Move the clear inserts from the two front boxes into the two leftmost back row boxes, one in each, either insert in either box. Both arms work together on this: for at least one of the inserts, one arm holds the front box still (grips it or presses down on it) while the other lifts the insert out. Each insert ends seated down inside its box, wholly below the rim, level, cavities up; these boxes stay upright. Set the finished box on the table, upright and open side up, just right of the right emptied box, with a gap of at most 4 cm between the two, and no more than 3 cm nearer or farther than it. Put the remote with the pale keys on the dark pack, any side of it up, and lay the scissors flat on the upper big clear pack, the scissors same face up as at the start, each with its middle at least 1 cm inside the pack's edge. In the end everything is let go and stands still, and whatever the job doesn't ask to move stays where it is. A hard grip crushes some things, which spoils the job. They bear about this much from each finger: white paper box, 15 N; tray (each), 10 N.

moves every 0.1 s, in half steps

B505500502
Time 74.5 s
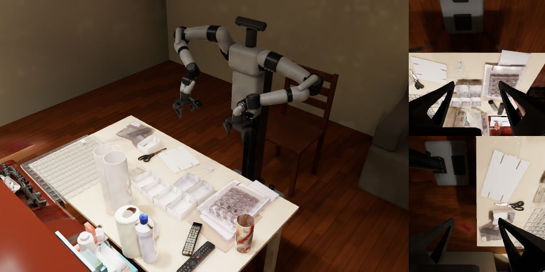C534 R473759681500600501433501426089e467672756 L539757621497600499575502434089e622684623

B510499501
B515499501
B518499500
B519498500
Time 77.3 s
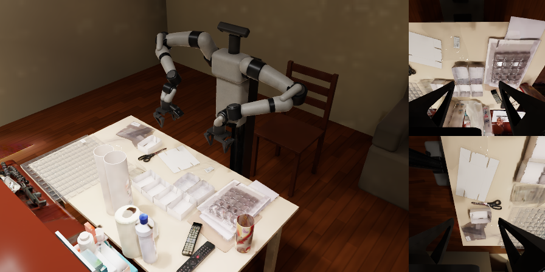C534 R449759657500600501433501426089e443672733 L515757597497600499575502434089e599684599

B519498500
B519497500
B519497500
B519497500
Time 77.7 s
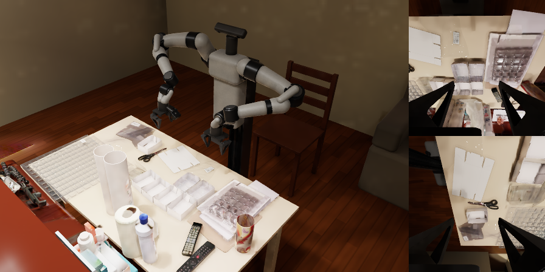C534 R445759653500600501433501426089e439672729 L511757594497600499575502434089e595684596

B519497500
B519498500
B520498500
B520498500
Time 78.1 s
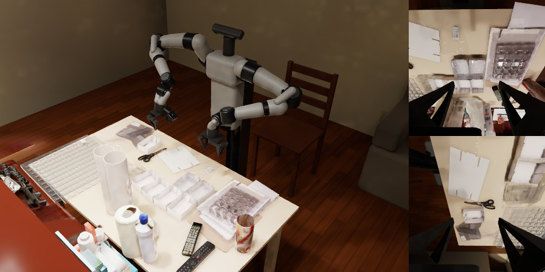C534 R442759650500600501433501426089e436672725 L508757590497600499575502434089e592684592

B520498500
B519497500
B519497500
B519497500
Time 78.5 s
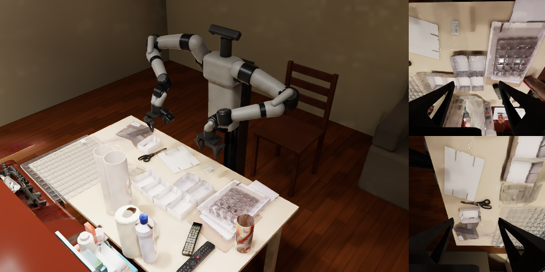C534 R438759646500600501433501426089e432672722 L504757586497600499575502434089e588684589

B519498501
B519498500
B519498500
B519497500
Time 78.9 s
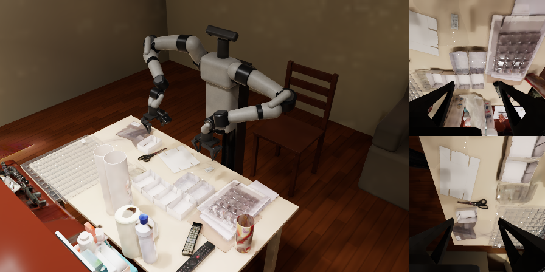C534 R435759643500600501433501426089e428672718 L500757583497600499575502434089e584684585

B519497500
B519497500
B520498500
B520498500
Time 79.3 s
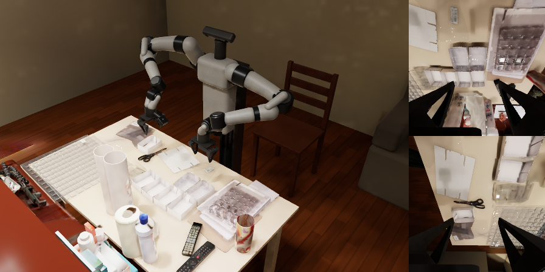C534 R431759639500600501433501426089e425672715 L497757579497600499575502434089e581684582

B520498500
B519497500
B519497500
B519497500
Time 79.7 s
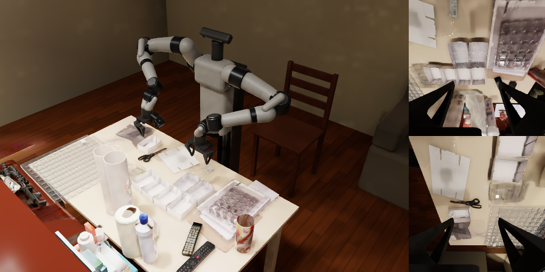C534 R427759636500600501433501426089e421672711 L493757576497600499575502434089e577684578

B519498500
B519498500
B519498500
B519497500
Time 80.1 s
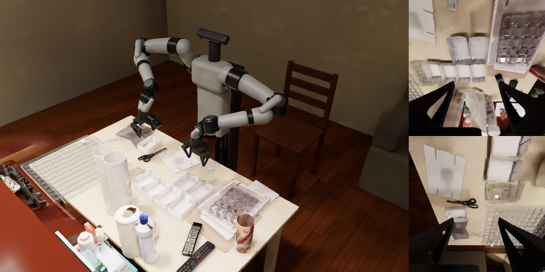C534 R424759632500600501433501426089e417672708 L489757572497600499575502434089e573684575

B519497500
B520497500
B520498500
B520498500
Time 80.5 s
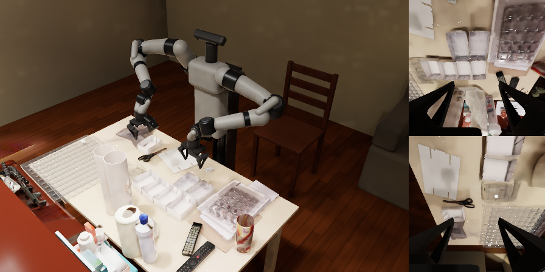C534 R420759628500600501433501426089e414672704 L486757569497600499575502434089e570684571

B519498500
B519497500
B519497500
B519497500
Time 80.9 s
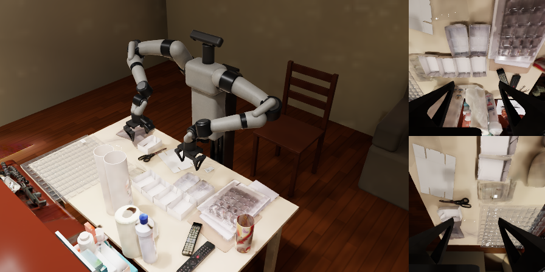C534 R416759625500600501433501426089e410672701 L482757565497600499575502434089e566684567

B519498500
B519498500
B519498500
B519497500
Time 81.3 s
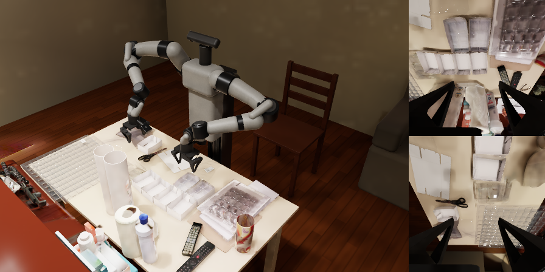C534 R413759621500600501433501426089e406672697 L478757562497600499575502434089e562684564

B519497500
B514498500
B510498500
B505499500
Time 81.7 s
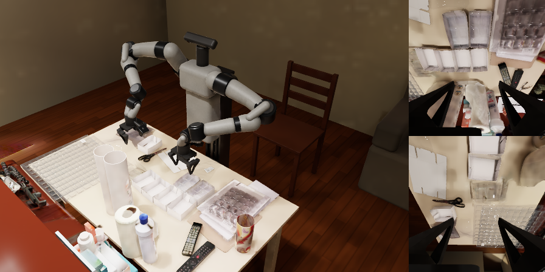C534 R410759619500600501433501426089e404672694 L476757559497600499575502434089e560684561

hold
hold
hold
R507508496495492504500 L499508508
R516516494491484508500 L500518518
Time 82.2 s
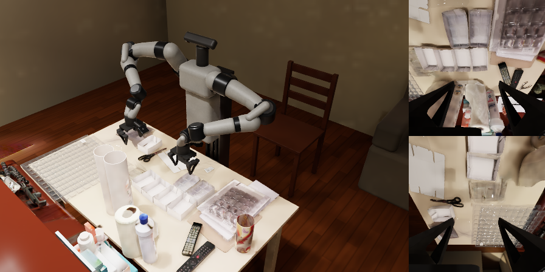C534 R410760618498600499436498424089e404672694 L475758559497600498575501434089e559684561

R528522489485474510493 L500524524500498500491
R533524487481470511493e507492502 L501526528502498499491
R533528492480470510491e508488501 L501524526502500499491
R524522485478470514495 L500524527502500499495e494502500
